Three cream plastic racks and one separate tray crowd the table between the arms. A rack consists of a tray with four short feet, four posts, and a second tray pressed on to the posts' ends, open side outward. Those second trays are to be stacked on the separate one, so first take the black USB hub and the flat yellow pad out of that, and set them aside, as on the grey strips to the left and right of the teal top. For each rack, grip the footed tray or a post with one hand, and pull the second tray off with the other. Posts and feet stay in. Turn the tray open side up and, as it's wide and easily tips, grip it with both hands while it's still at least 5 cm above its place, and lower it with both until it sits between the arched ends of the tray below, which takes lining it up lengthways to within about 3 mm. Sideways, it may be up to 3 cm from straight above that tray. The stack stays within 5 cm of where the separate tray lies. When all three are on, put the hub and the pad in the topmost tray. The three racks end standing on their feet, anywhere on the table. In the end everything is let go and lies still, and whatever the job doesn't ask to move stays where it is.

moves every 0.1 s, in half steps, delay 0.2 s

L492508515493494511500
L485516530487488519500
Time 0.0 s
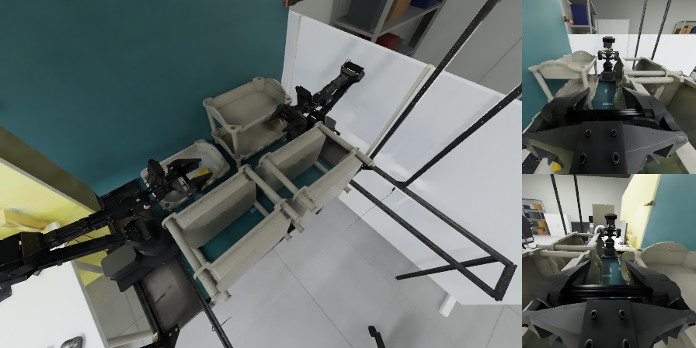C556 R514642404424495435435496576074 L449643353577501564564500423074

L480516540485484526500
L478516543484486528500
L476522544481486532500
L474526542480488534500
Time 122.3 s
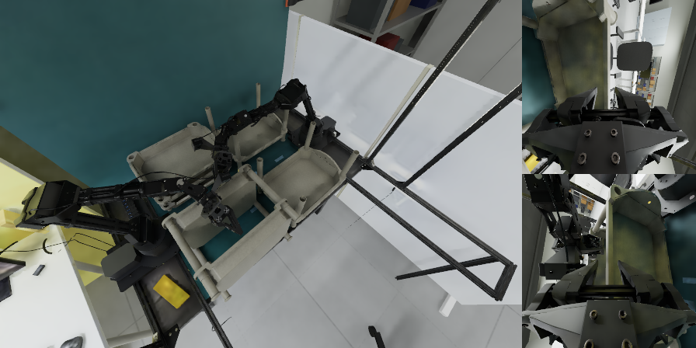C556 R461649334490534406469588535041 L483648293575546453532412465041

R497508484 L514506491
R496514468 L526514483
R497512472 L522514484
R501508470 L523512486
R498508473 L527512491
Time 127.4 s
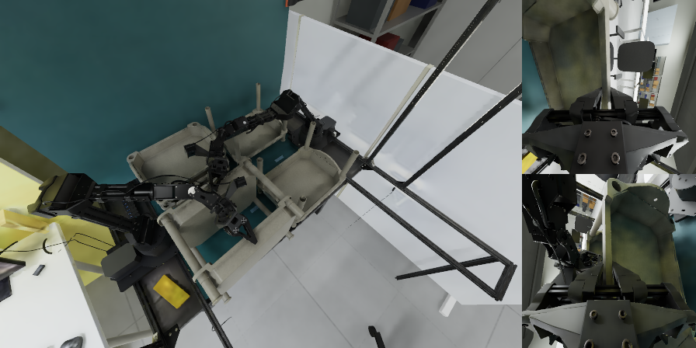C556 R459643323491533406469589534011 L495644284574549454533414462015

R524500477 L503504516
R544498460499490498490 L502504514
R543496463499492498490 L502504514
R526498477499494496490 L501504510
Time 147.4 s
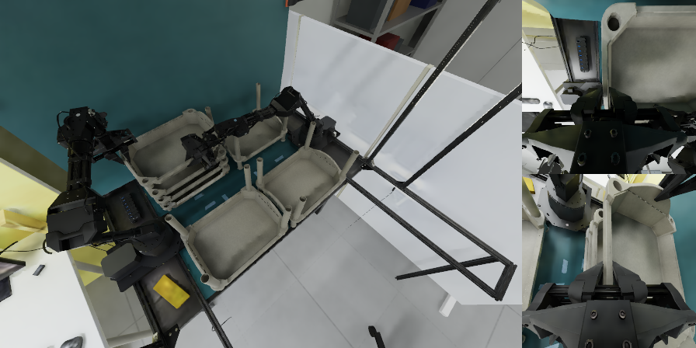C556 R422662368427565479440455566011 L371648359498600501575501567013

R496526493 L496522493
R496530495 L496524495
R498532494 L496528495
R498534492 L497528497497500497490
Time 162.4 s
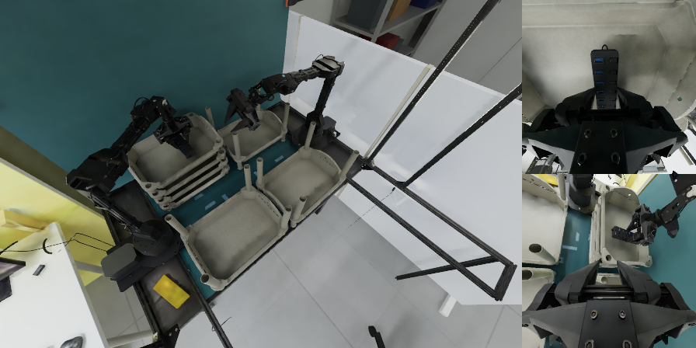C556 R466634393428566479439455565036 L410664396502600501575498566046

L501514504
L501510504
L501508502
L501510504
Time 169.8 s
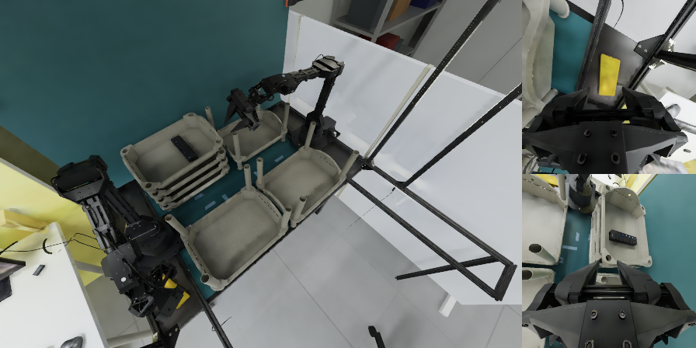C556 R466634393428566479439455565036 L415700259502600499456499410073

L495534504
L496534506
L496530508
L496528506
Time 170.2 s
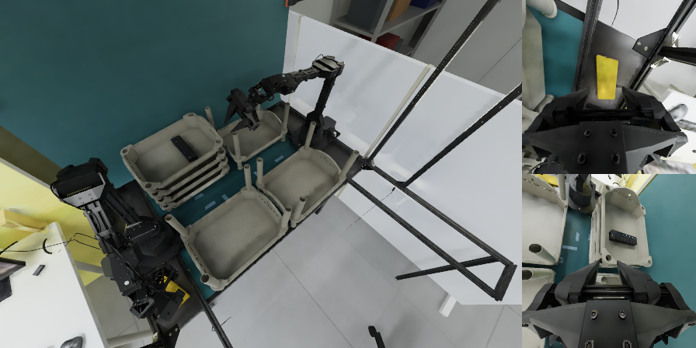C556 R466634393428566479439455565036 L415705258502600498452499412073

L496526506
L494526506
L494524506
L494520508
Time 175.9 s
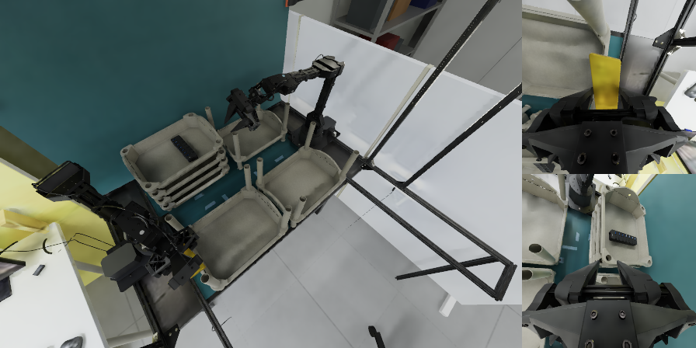C556 R466634393428566479439455565036 L436675282506600498434502425057

L558458555
L553460558499500496490
L550460562
L538460565498500494490
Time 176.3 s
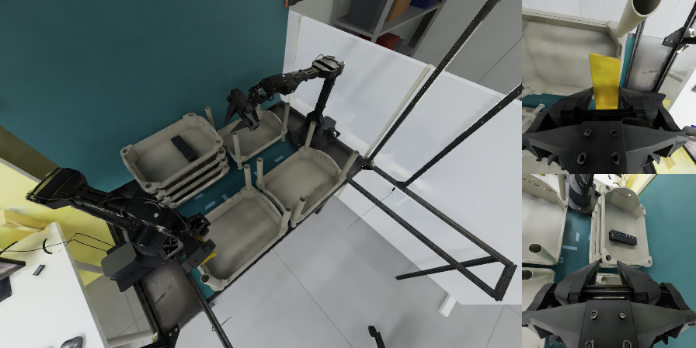C556 R466634393428566479439455565036 L445669291506600498432503426057

L527460571
L512462574499498496490
L502462575499498498490
L493464574
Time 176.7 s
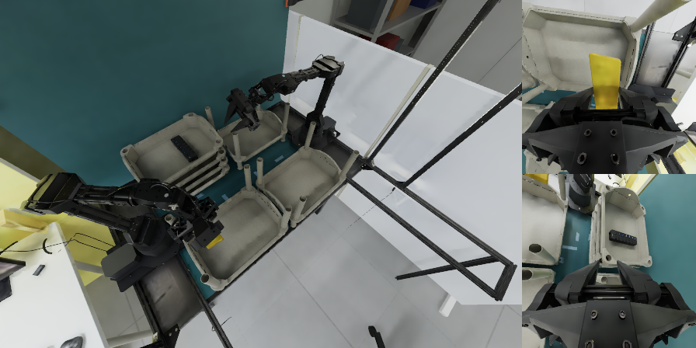C556 R466634393428566479439455565036 L450664304507600498431503428057

L486464574499498498490
L478464573
L472464570501498496490
L468466569501498496490
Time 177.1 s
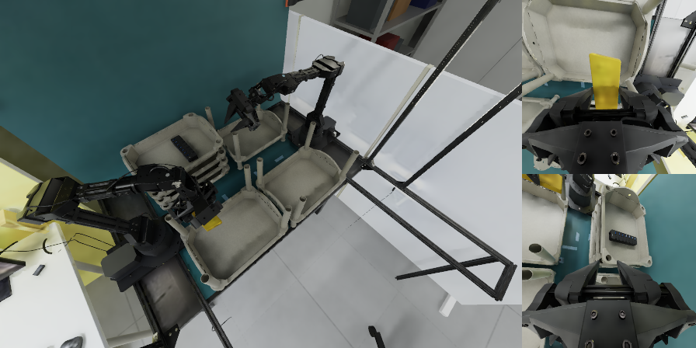C556 R466634393428566479439455565036 L447661315505600498430502429057

L466466568501498497490
L464468569
L461468567501498497490
L459470566
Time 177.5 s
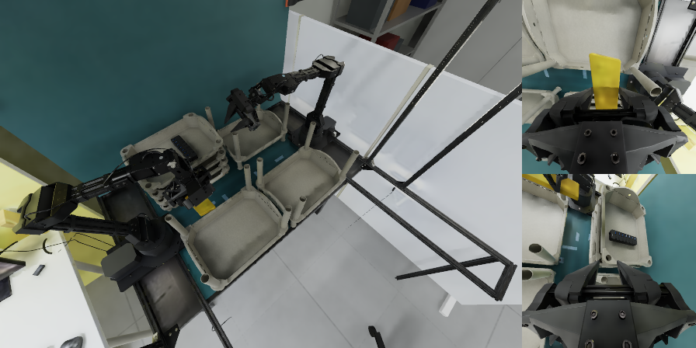C556 R466634393428566479439455565036 L441657327504600498429501429057

L458470564503498497490
L455472563
L455474563504498499490
L452476564
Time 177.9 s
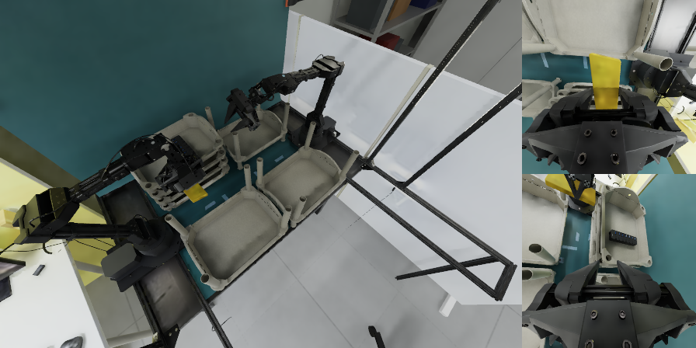C556 R466634393428566479439455565036 L432653340504600498428502430057

L452478564
L450480565504498499490
L447482564
L447486562504498501490
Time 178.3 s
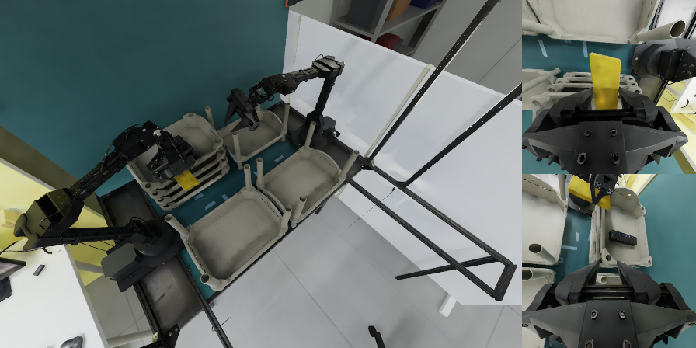C556 R466634393428566479439455565036 L424651349504600499428502431057

L445486562
L445490562
L442492561504498499490
L442498561
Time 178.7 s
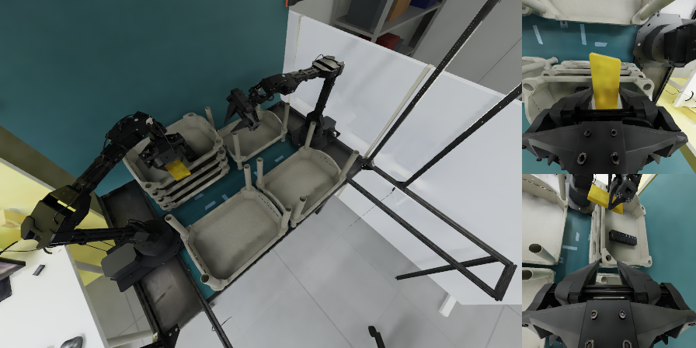C556 R466634393428566479439455565036 L413651360503600500427502431057

L444502560504498501490
L443512559504498501490
L445518558
L449528555506500500490
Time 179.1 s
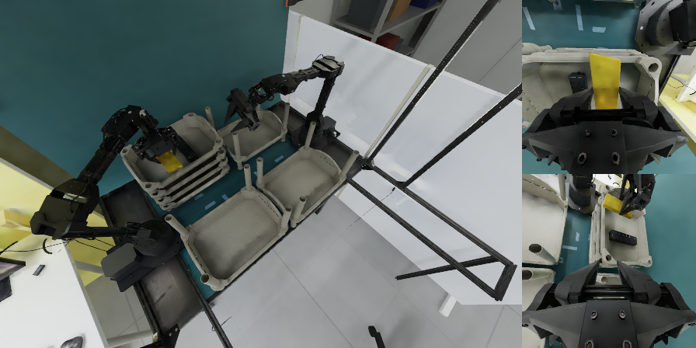C556 R466634393428566479439455565036 L405653368502600500427502432057

L452534552506500500490
L469522533
L475530521
L480536517
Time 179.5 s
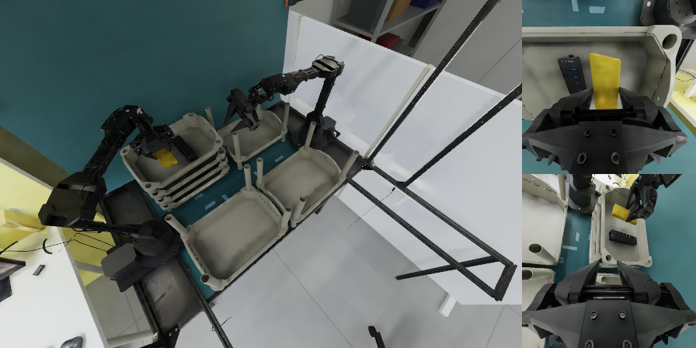C556 R466634393428566479439455565036 L397658377502600503426503433057

L480538517
L485522511
L491520505
L496520501
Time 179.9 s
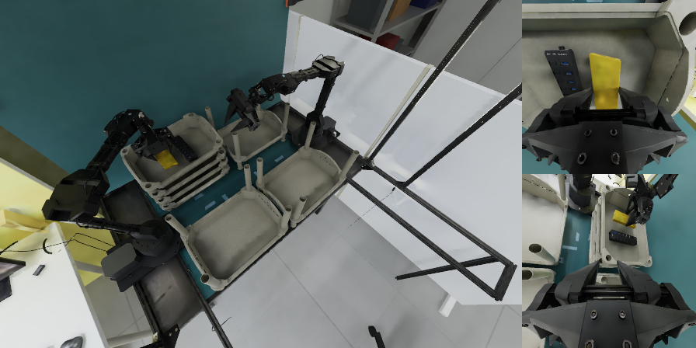C556 R466634393428566479439455565036 L394664380502600503425503433057

L498522501
L496516501
L496514501
L498514501
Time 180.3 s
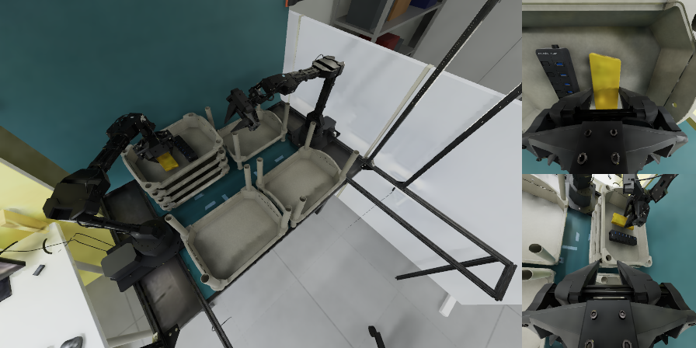C556 R466634393428566479439455565036 L393669380502600503426503433057

L498514501
L498512501
L498506501
hold
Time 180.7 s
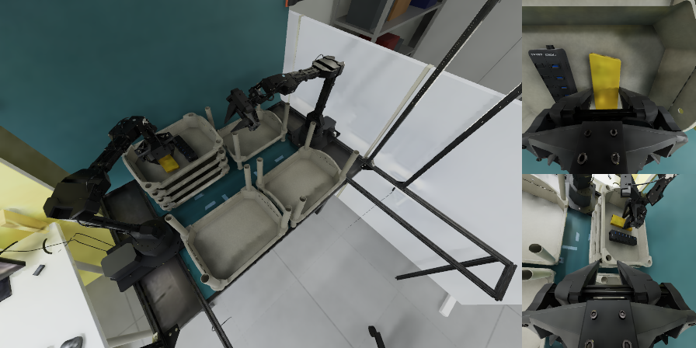C556 R466634393428566479439455565036 L393672380502600503426503433057

hold
hold
hold
hold
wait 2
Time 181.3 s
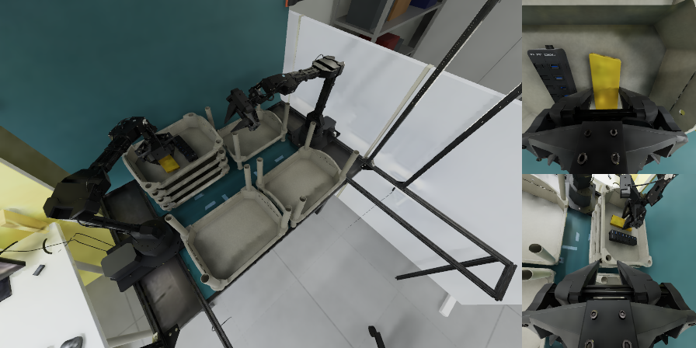C556 R466634393428566479439455565036 L393672381502600503426504433057

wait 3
L497500499500502500518
L497500499500502500518
L498500501500500500516
L503498501
L504496501
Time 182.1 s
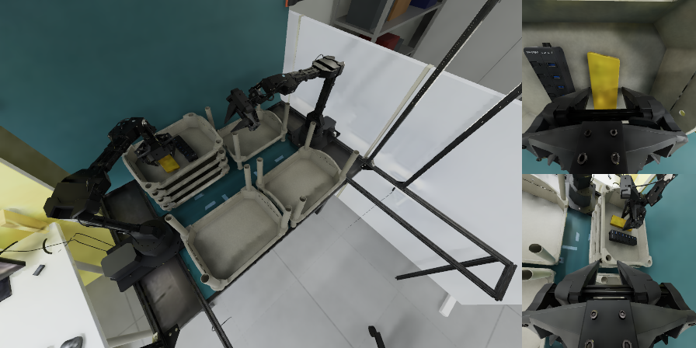C556 R466634393428566479439455565036 L392672380502600503426504432072

L504496501
L504498501
L503470501
L504442501
L497402499
L493378492
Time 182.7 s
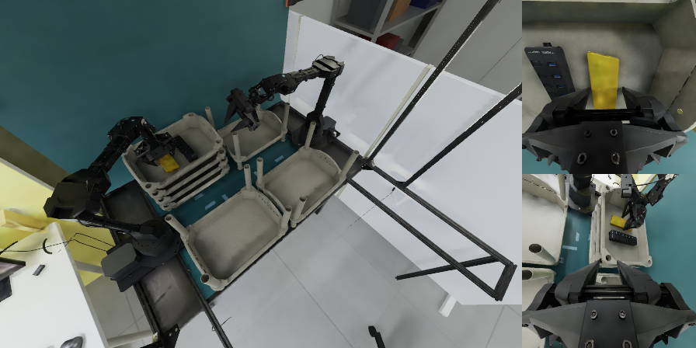C556 R466634393428566479439455565036 L392670380502600502426503432073

L499362496
L506356504
L506404504
L503454503
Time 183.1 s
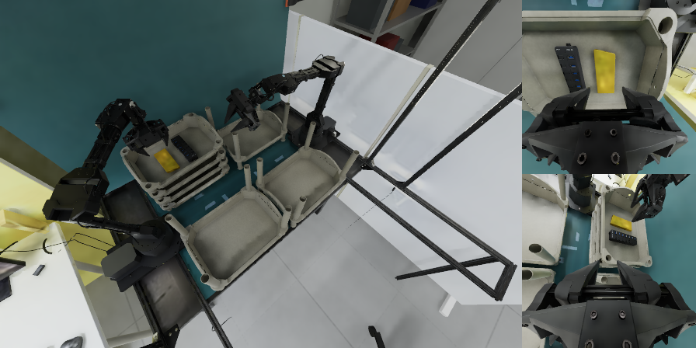C556 R466634393428566479439455565036 L392651380502600502426503433073

L503486503
L503492501
L503494501
L503494503
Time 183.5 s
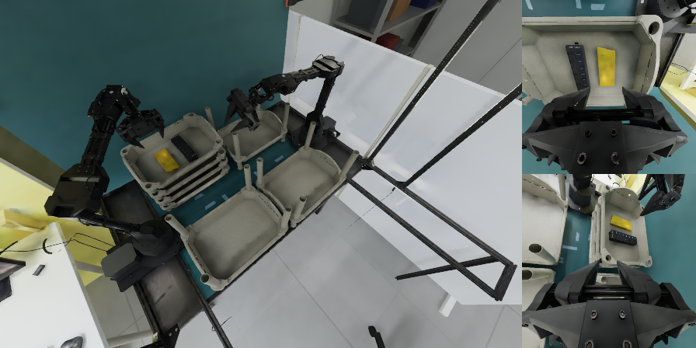C556 R466634393428566479439455565036 L392643380502600503425503433073

L503496501
L503498501
hold
hold
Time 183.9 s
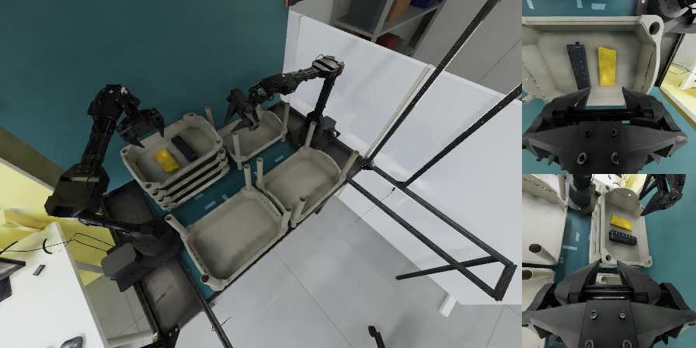C556 R466634393428566479439455565036 L393642381502600503426504433073

hold
hold
hold
hold
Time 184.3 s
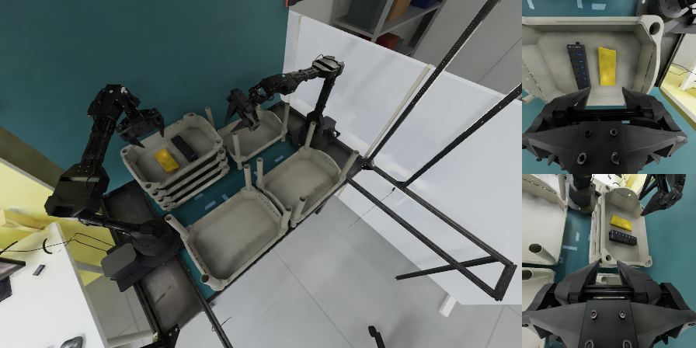C556 R466634393428566479439455565036 L393642381502600503426504433073

hold
hold
hold
hold
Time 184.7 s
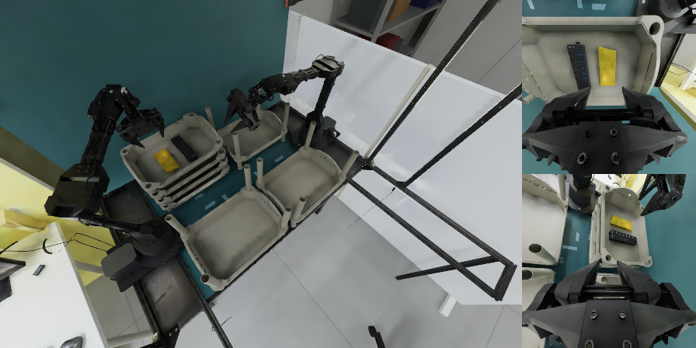C556 R466634393428566479439455565036 L393642381503600503426504433073

hold
hold
hold
hold
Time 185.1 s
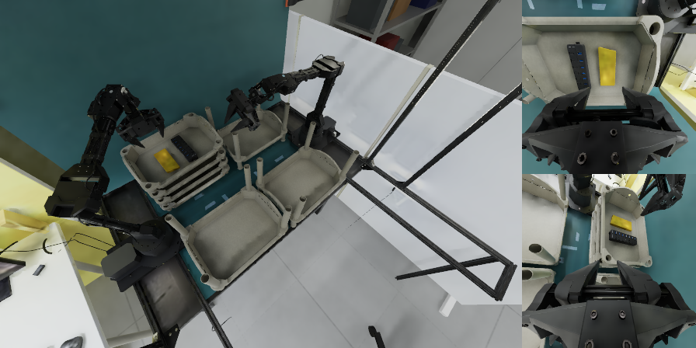C556 R466634393428566479439455565036 L393642381503600503426504433073

done
